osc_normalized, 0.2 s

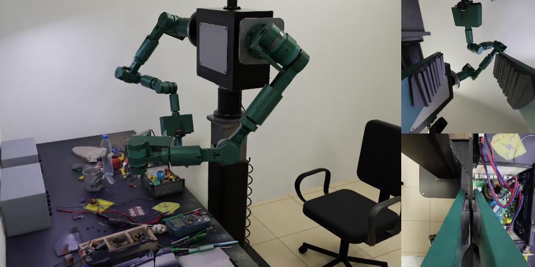R 128 -207 179, 4 35 -94, 100 5 6, 4. L 336 96 391, -50 -87 1, 87 -50 0, 51. Base. Camera 775 1422 900, -40 -85 -34, -91 42 0

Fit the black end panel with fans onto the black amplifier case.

[-0.130, -0.076, 0.029, 0.026, 0.054, -0.048, 1.00, 0.000, 0.000, 0.000, 0.000, 0.000, 0.000, -0.30, 0.000, 0.000, 0.000]
